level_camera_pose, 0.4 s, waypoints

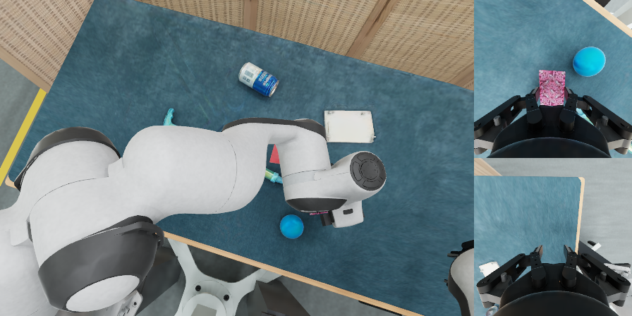R 472 703 -80, 0 100 -1, -29 -1 -96, 48. L 220 844 94, -2 100 -3, -98 -2 -20, 54. Camera 905, 0 97 23, 100 0 0
R618676230500600499471499404048 L555711273498600497402498480054

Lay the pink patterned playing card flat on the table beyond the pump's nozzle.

L559717275499600501402500478053
